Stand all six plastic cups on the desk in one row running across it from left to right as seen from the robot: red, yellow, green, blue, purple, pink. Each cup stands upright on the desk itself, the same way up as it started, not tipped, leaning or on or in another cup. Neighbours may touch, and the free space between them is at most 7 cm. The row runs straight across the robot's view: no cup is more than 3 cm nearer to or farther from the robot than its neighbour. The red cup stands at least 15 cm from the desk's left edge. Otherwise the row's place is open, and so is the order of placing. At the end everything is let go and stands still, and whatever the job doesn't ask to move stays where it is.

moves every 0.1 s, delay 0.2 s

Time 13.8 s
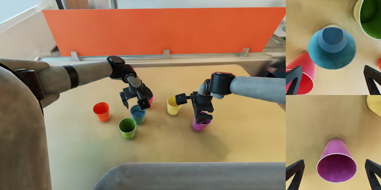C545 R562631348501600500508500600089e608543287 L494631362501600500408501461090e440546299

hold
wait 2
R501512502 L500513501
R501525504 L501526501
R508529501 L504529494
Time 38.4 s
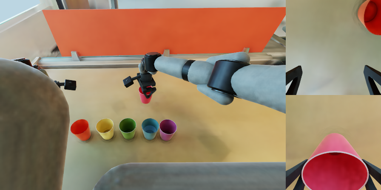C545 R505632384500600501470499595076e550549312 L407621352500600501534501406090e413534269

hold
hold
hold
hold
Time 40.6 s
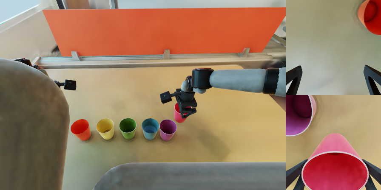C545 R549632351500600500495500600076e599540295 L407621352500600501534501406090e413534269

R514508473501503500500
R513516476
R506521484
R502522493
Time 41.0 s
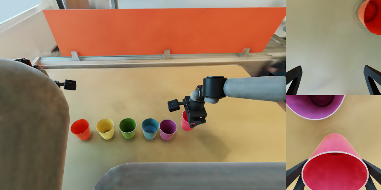C545 R555635340500600501499499600076e605539289 L407621352500600501534501406090e413534269

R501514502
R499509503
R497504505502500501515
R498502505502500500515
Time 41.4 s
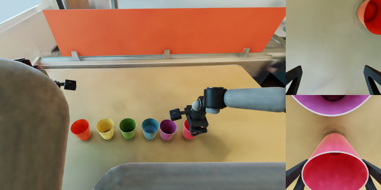C545 R556641337500600499500501600076e606542288 L407621352500600501534501406090e413534269

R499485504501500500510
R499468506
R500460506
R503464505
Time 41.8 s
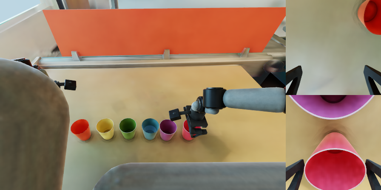C545 R555637337500600499500501600089e606540288 L407621352500600501534501406090e413534269

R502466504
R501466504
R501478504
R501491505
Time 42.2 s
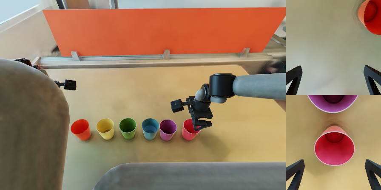C545 R555624337500600499500501600089e607532286 L407621352500600501534501406090e413534269

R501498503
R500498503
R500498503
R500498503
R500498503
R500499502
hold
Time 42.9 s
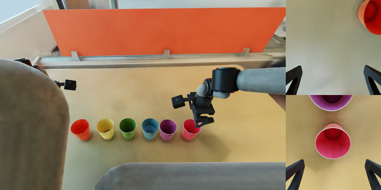C545 R556622338500600500500500600089e608530285 L407621352500600501534501406090e413534269

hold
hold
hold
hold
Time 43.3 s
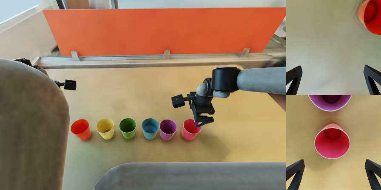C545 R555621338500600500500500600089e608530285 L407621352500600501534501406090e413534269

hold
hold
hold
hold
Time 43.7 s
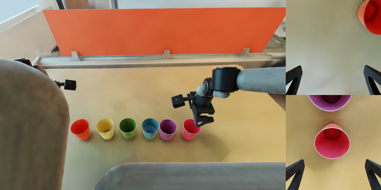C545 R555621338500600500500500600089e608530285 L407621352500600501534501406090e413534269

hold
hold
hold
hold
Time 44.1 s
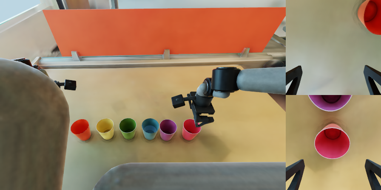C545 R555622338500600500500500600089e608530285 L407621352500600501534501406090e413534269

done
